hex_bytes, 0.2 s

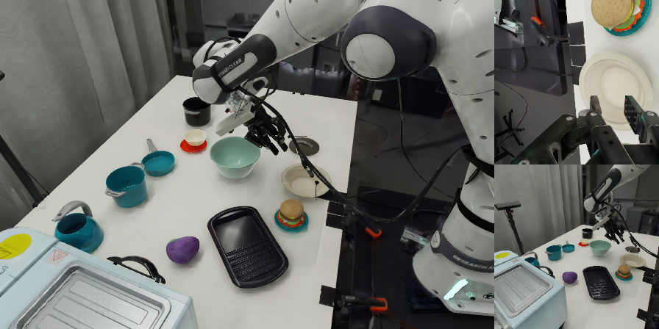R 94 581 741, 62 75 -24, -69 66 30, 30. Camera 751, 0 65 76, 100 0 0

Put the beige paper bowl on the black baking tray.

6E47E586D842938946A83
